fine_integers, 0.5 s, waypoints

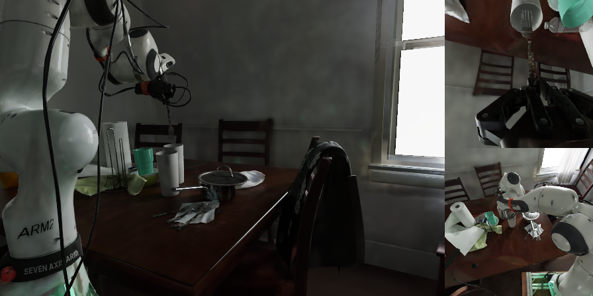R 642 483 380, 56 41 -72, -60 80 0, 18. Camera -128 -609 430, 70 69 -20, 70 -72 -5
64201,48272,37955,-7577,22716,3012,1793

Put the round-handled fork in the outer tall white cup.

66928,50691,35829,-7589,22893,3098,16
